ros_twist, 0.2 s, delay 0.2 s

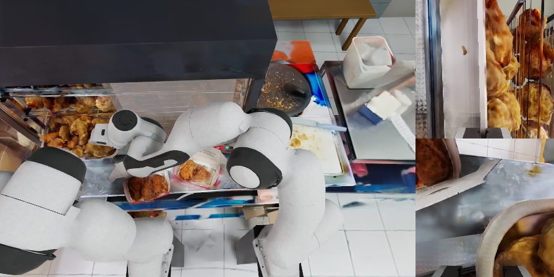R 356 358 221, 16 37 -92, -1 93 37, 28. L 292 516 221, 100 -7 -1, 1 0 100, 4. Camera -82 33 1100, 46 -2 -89, -4 -100 1

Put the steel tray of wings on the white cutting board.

right_twist: {linear: {x: 0.000, y: -0.001, z: -0.004}, angular: {x: -0.04, y: 0.00, z: 0.00}}
right_gripper: {position: 0.000}
left_twist: {linear: {x: 0.000, y: 0.000, z: 0.000}, angular: {x: 0.00, y: 0.00, z: 0.00}}
left_gripper: {position: 0.000}
